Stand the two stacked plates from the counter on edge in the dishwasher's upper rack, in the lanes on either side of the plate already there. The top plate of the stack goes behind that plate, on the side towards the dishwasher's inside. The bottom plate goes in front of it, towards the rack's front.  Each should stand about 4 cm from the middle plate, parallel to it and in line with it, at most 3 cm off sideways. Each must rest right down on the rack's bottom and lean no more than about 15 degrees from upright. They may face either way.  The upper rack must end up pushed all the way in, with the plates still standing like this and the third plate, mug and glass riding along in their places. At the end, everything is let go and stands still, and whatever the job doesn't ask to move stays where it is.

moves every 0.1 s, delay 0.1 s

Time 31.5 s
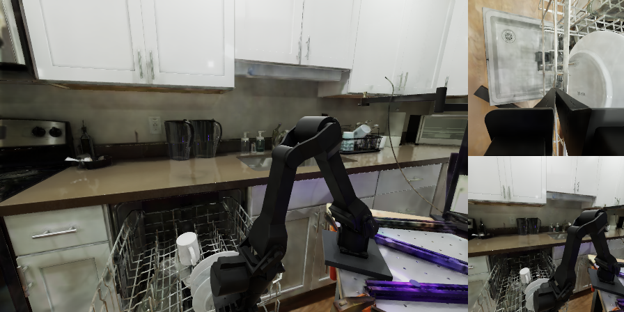C513 R497626347468591524471466590000

R496499517
R495499518
R496500518
R496499517
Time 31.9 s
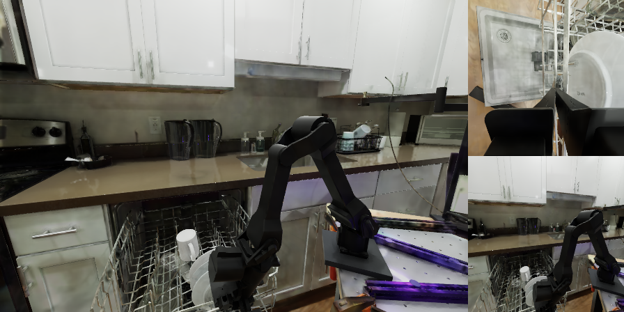C513 R495626353467591525472466590000

R496499515502501500500
R496499515
R496499517
R495499518
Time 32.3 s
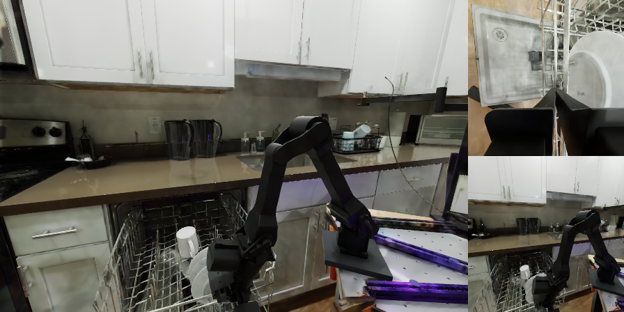C513 R494626358468591525472465589000

R495499518502501501500
R496499518
R495498517
R495499518
